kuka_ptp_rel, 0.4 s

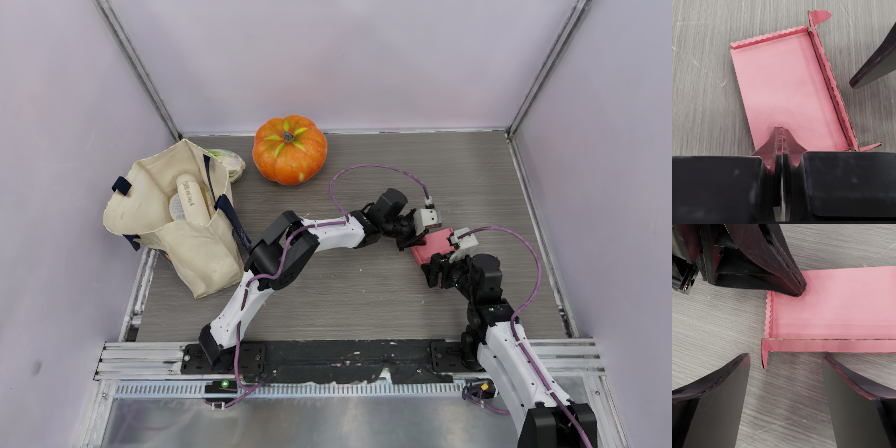R joints 5 33 3 3 -16 0, 231 -238 56, 82 35 -44, 34 -94 -12, 60. L joints -52 134 93 9 31 18, 302 -218 45, 3 -88 -47, -100 -4 0, 0. Camera -168 12 962, 50 1 -87, -1 -100 -2

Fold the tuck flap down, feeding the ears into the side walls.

R: PTP_REL {A1 -1.00, A2 -4.67, A3 2.01, A4 -8.81, A5 -1.04, A6 -1.04}
R: GRIP(60.0)
